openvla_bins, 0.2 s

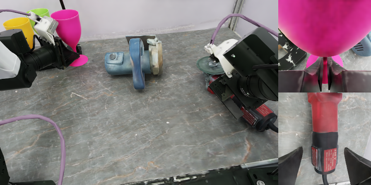R 272 9 495, 11 -2 99, 78 -61 -10, 80. L -229 -137 667, 57 -51 64, 82 38 -43, 8. Camera 441, -4 -73 -68

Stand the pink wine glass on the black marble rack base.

128 128 128 128 128 128 234 132 123 137 123 107 107 0
